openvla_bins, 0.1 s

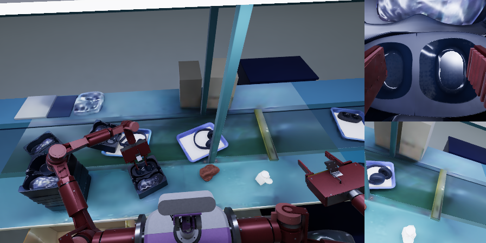R 481 139 694, -9 -45 89, 94 -33 -7, 92. L -255 280 1203, 23 88 42, -87 38 -32, 52. Camera 1215, -1 -65 -76

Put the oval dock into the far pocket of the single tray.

128 128 128 128 128 128 255 129 128 128 128 128 128 146
